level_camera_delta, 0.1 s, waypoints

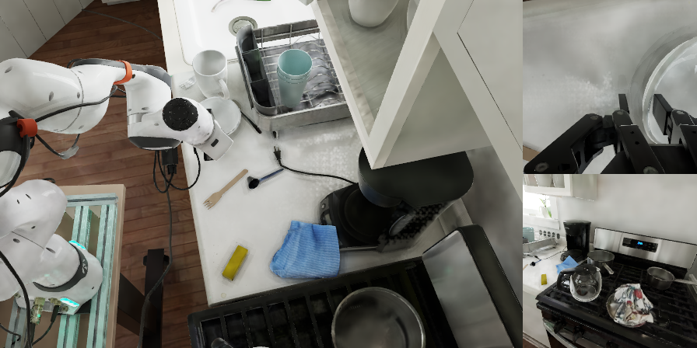R -133 1092 664, 10 92 38, -6 -38 92, 30. Camera 1136, 0 89 45, 100 0 0

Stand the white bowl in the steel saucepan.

R505501508501501499470
